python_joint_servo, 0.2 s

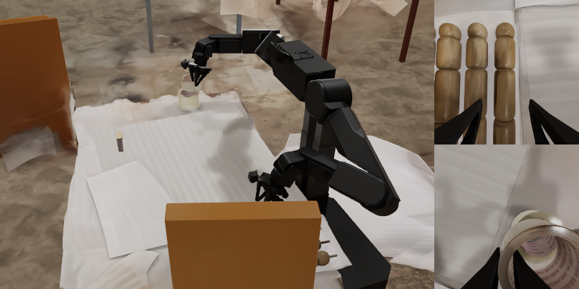R joints 48 61 -51 -87 -69 46 69, 208 -585 147, 30 12 -95, 35 -94 -1, 15. L joints 5 -67 -48 144 48 61 -54, 258 282 134, 50 -5 -87, -9 -100 1, 57. Camera 823 1425 1239, -28 -78 -56, -94 34 0
right.servo_j([0.838, 1.056, -0.884, -1.518, -1.206, 0.796, 1.197])
right.gripper.move(0.015)
left.servo_j([0.094, -1.162, -0.837, 2.514, 0.843, 1.067, -0.951])
left.gripper.move(0.057)

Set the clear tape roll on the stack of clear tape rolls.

right.servo_j([0.854, 1.047, -0.917, -1.479, -1.182, 0.853, 1.187])
right.gripper.move(0.000)
left.gripper.move(0.058)
